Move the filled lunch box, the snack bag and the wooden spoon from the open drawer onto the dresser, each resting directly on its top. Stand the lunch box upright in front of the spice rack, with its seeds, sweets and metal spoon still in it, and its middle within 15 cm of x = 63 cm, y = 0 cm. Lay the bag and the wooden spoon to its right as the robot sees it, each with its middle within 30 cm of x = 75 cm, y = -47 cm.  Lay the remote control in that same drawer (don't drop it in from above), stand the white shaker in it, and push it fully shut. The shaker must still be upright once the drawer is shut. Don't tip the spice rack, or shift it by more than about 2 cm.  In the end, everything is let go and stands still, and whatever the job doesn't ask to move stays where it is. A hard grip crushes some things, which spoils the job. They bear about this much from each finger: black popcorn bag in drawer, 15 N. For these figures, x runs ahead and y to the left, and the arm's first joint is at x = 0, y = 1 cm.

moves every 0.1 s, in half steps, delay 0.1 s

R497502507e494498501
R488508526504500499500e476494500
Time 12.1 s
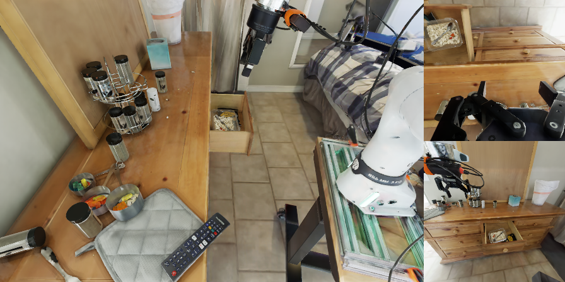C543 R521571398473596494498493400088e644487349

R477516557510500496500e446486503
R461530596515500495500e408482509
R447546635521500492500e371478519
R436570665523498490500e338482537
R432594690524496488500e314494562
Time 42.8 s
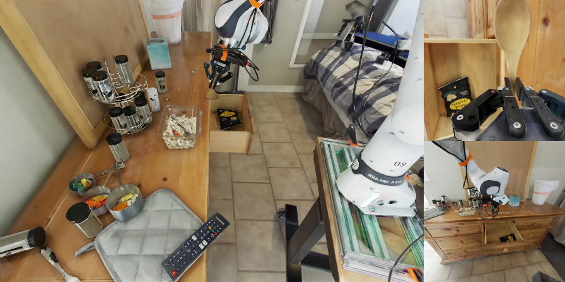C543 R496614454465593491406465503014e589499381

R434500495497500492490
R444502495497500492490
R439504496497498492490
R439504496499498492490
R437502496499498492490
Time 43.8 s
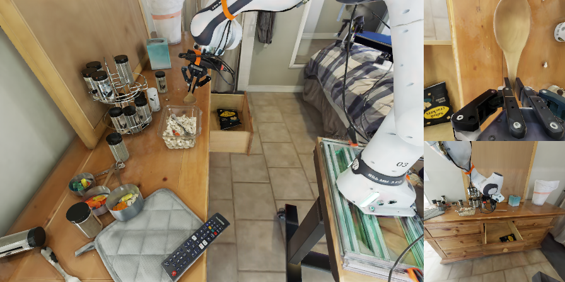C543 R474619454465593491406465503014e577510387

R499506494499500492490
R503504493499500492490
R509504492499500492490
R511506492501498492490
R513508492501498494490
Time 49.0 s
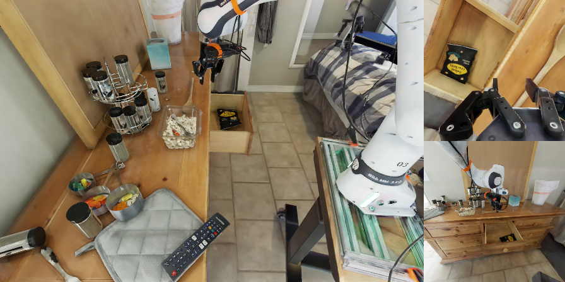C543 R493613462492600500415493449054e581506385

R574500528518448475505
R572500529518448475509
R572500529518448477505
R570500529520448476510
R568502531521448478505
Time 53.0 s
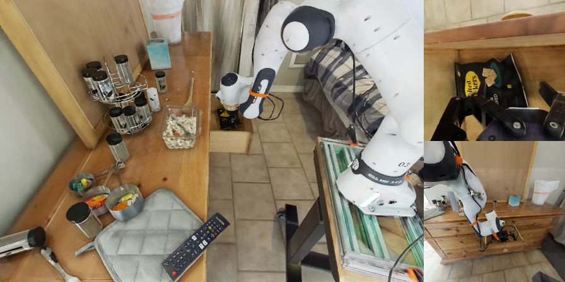C543 R529680479516591537495539408088e565534398

R492522513
R492518513
R492516513
R492516513
R494516511
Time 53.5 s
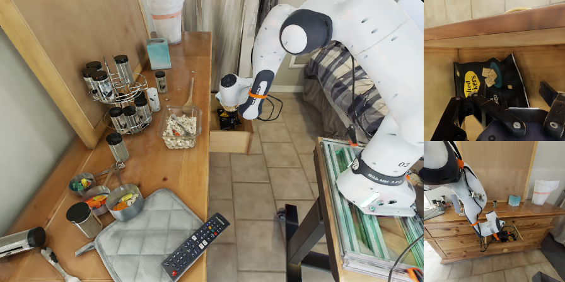C543 R529682480516591538495539408088e564536398

R497512509
R499508504
hold
hold
R500494500
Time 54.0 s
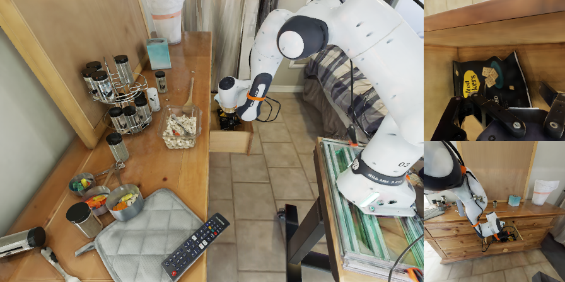C543 R528684481517591539496540408088e564539399

R502494498
R502496498
R501496496
R502496498
R502496498
R502496498
R502496498
R502496498
R502496498
R502496498
R501496496
R503498495
R503498495
R503500495
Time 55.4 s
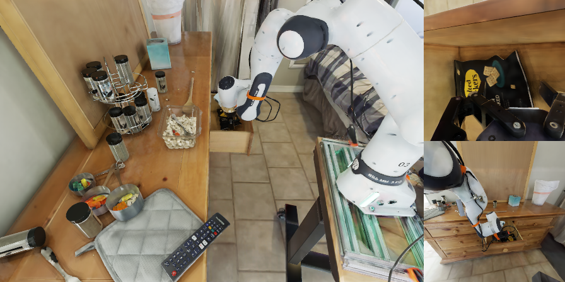C543 R528684481517590539496540409088e564539399

R501500496
hold
hold
hold
hold
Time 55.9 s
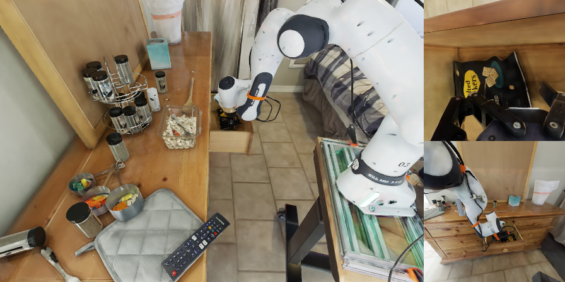C543 R528684481517590539496540408088e564538399

hold
R499508508500500498500
R500516514499500496500
R499524520
R494530527499500494500
R492532536
R489536540
R487536543
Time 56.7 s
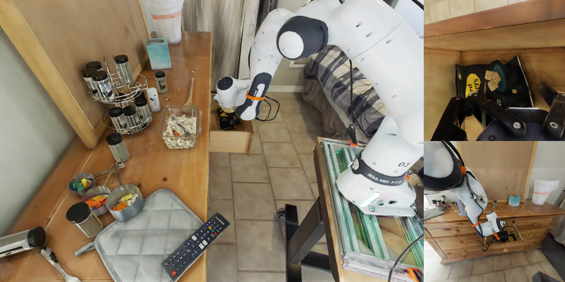C543 R530684483521589539496541409088e563539399

R489534542
R489532540
R488530537
R487528533
R486526527
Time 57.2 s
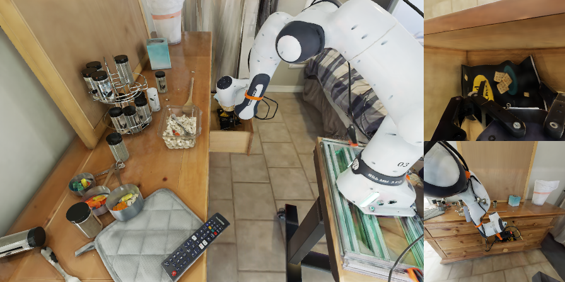C543 R530685488522589540497541409088e564543401

R487526529
R487524531
R487524529
R488524526
R488522524
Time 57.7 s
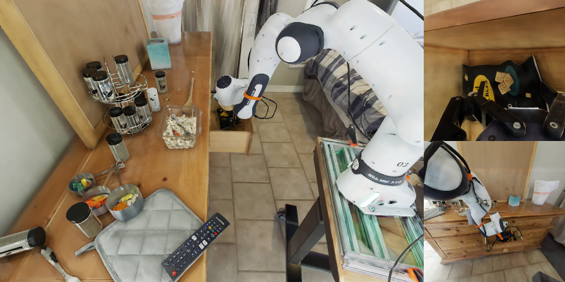C543 R530686489522589539497541409088e565544403

R488522522
R488520522
R488520522
R488518522
R487510520
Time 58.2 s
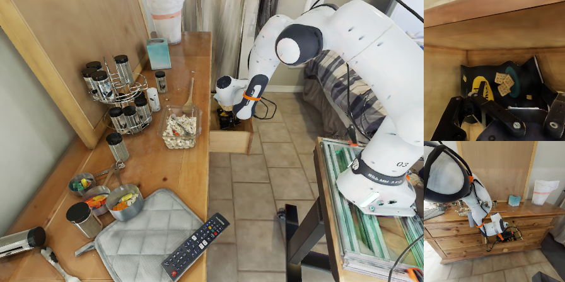C543 R530688490522590538497539408088e565545403

R487502516
R490498512
R491498510
R491498510
R491498510
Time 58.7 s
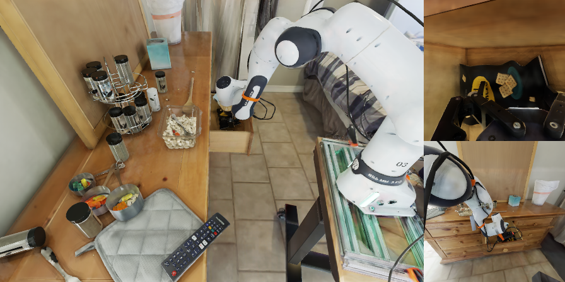C543 R529689491522590537497539408088e565547404

R492488512507498503500
R492480512509498503500
R492466512515498506500
R492450512524496508500
R494436513530496509500
R498422514534496511500
R501414518533496513500
R506408521529496513500
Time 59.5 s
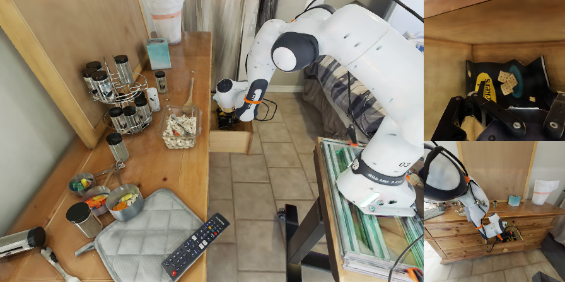C543 R527686492518587547498548412088e561546399

R510408521523496514494
R512416508514496514494
R512428490508498511485
R511432482503498508490
R510434474499498506479
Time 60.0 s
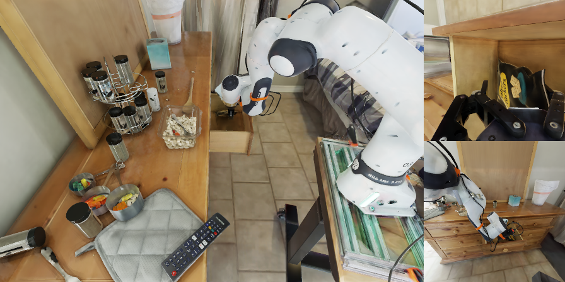C543 R527674499511581558498559419076e557544393

R507436470499498504488
R508440472497498505477
R511444478496498503487
R512456478496498501488
R514468475
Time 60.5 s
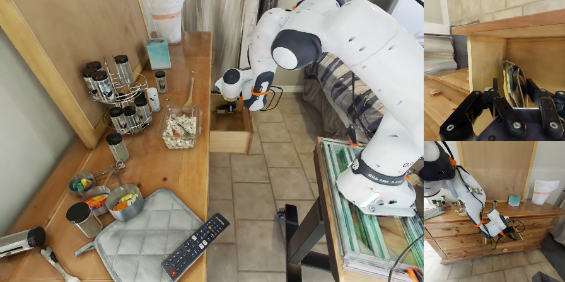C543 R525667500509580559498560420049e558539392

R515478471
R515482469
R513482467
R513482469
R511482470
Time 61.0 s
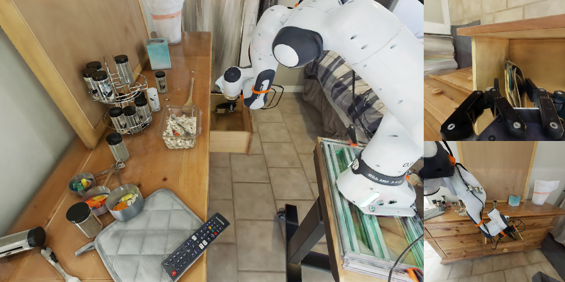C543 R526666500509580559498560420048e559537392

R510486474
R509492480
R506498489
R503504495
R500506502
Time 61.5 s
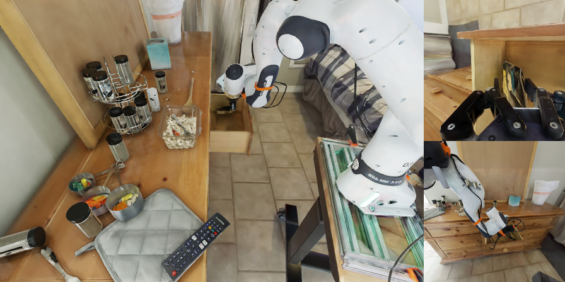C543 R527663496509581558499558418048e560533391

R499506504
R499504506
R497504507
R497504507
R497504507
R497504507
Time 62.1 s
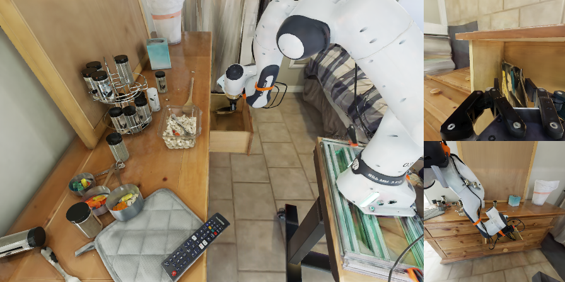C543 R528663496509581557498558418048e560533391

R497504507
R497504507
R497502507
R497502507
R499500506
R501500506
R501498504
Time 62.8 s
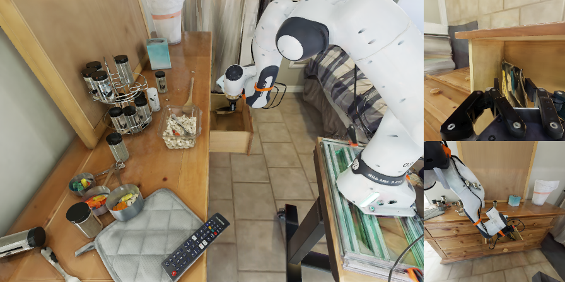C543 R527664496509581558498558419048e560533391

R503498504
hold
hold
hold
hold
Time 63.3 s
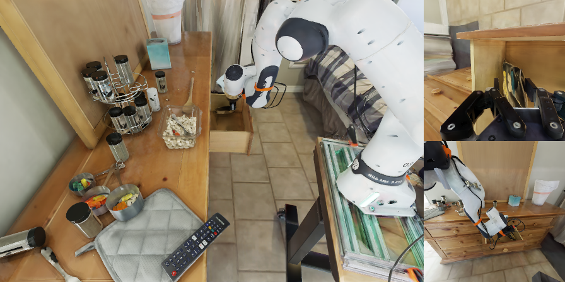C543 R527664497509581558498558419048e560534391

hold
R500500498500500500466
R500500498500500500467
R500500498500500500468
R500500498500500500478
R500500498500500500488
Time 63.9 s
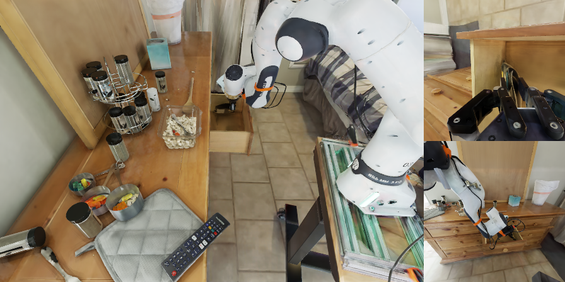C543 R527664497509581558498558419021e560534391

hold
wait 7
R501482494
R498464490
R499436484
R500414478
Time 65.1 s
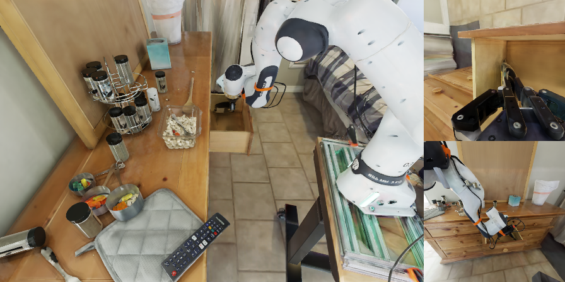C543 R527662497509581559498559419014e560533390

R506390473
R511376470
R515388471
R520406472495498497500
R518442473493498497500
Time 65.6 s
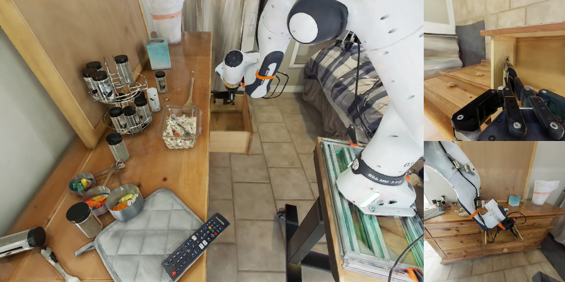C543 R525646497508579560496561421014e564522386

R516468475493498497500
R512486478493498495500
R509492480495498495500
R505494483495498497500
R503492483495496497500
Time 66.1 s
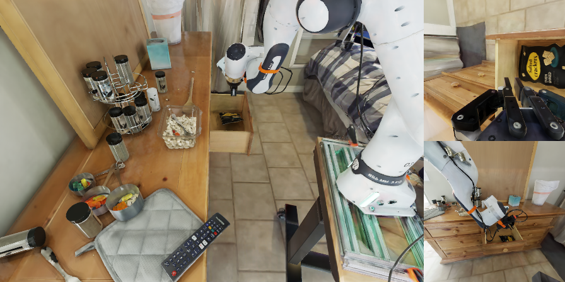C543 R527641495508580560496560420014e567517385

R504492485
R502492489
R503494495
hold
hold
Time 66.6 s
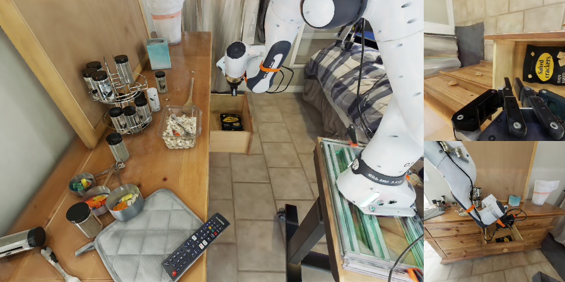C543 R527640493509581558499559419014e569515384

R503504504
R499504504
R496504503
R496502503
R496502503
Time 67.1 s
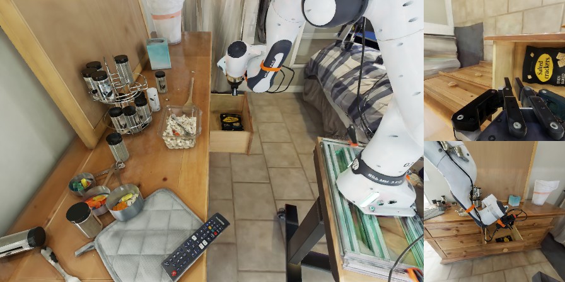C543 R528640493509581558498558419014e569515384

R496502503
R496502503
R496502503
R496502503
R496502503
R496502503
R496502503
R496502503
R496502503
R498512488498502500511
R497520472494502499511
R499536447488504498534
R504548426483506497525
R510546425481506495524
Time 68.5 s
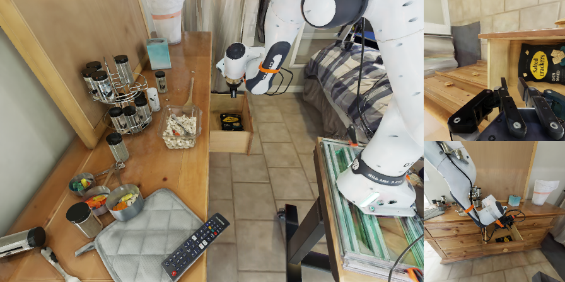C543 R526643489508583556497556417030e569515384

R515548422481506493540
R519548422479506493534
R521548421479506493526
R521560430483506495527
R520568440485506494518
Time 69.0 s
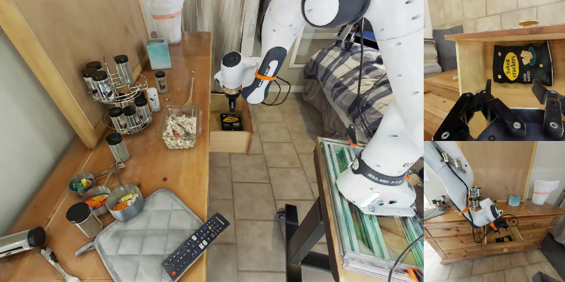C543 R525654476512588545496546411074e568516384

R520574450487506496509
R517588467491504495500
R515590481495504497500
R509586494
R503568504
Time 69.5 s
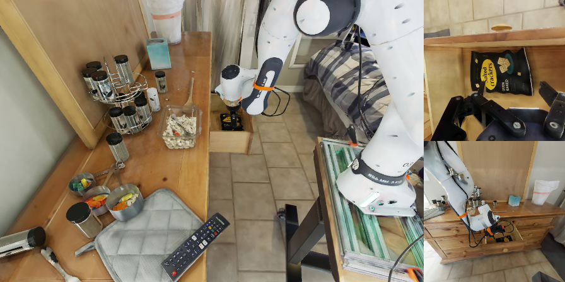C543 R528667467515591539496540408088e565521386

R497558509
R496546511
R498540512502504500500
R498534512
R498528511
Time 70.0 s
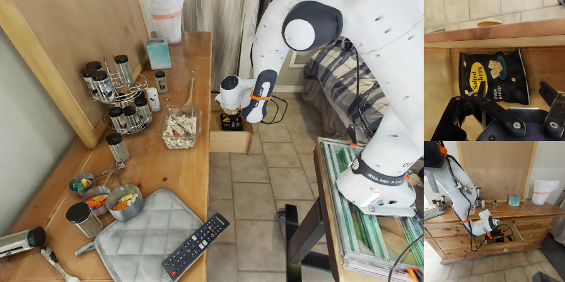C543 R529677467516591538497539408088e561529388

R500526510
R499524508502502500500
R499524508502502498500
R499524508
R499520508
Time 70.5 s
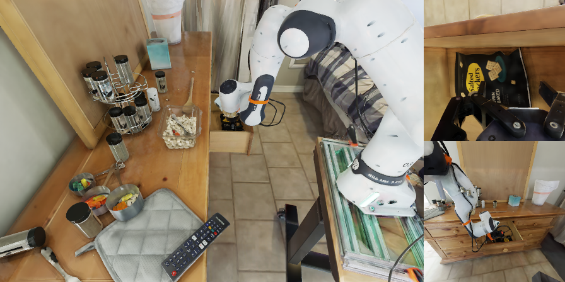C543 R528681468517591539498540408088e559533388

R501514506
R501508504
R501504504
R503502504
R503502504
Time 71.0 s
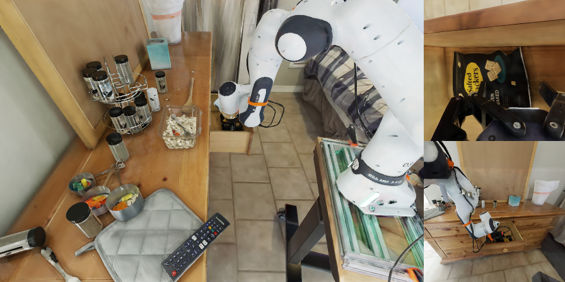C543 R528683468517590539498540408088e558535389

R502502502
R502502502
hold
hold
hold
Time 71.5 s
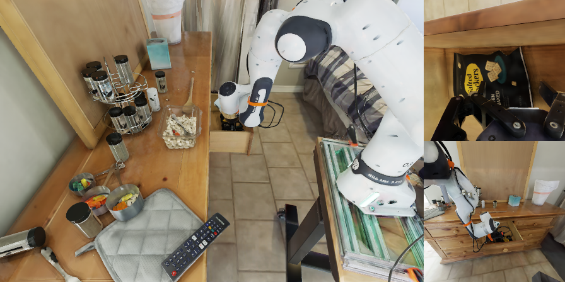C543 R528683469518590539496540408088e558535389

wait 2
R503508506499500494500
R502518512499500492500
R501524518499500492500
R498528525499498494500
R499526531
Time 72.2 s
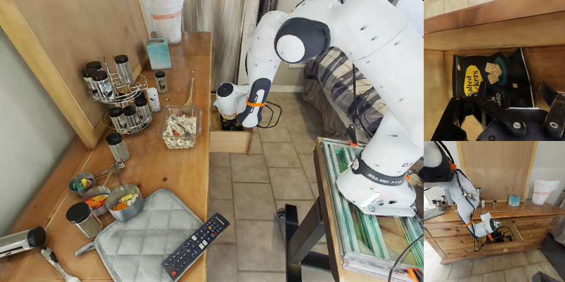C543 R529685470521590538496540408088e558537390

R500520535
R499512541
R497506545
R498504547
R498504547
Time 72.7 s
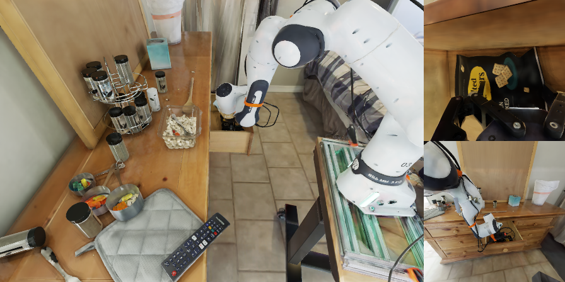C543 R529688476522590539496541409088e559541394

R497504545
R495506545
R495506543
R494506539
R495506531
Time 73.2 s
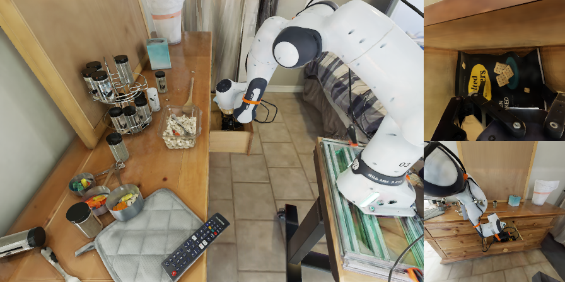C543 R529688485522590539496541409088e561544399

R496506525
R495506521
R495506521
R495504519
R495502521
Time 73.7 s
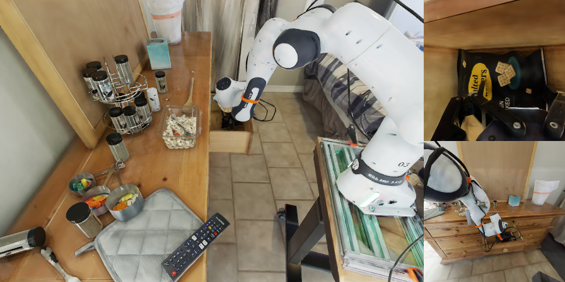C543 R529688489522590538496540409088e563546401

R496500523
R495500521
R495498521
R495498519
R495498519
